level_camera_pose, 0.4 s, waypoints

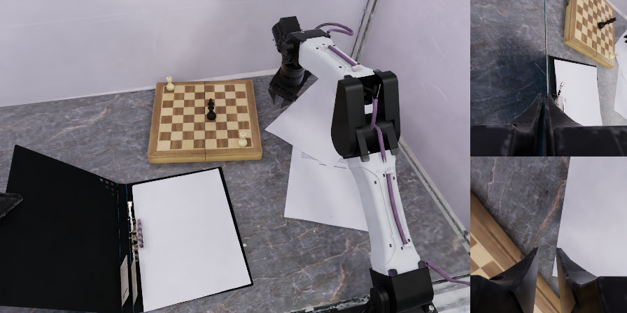R 132 659 737, 7 88 47, 82 21 -53, 20. L -387 537 340, 14 40 91, 74 -65 17, 2. Camera 717, 1 77 63, 100 -1 0
R533665434507588547582521447020 L403634335514540591574435517002

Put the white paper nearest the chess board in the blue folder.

R533675433508589546582521446020 L403634335514540591574435517000
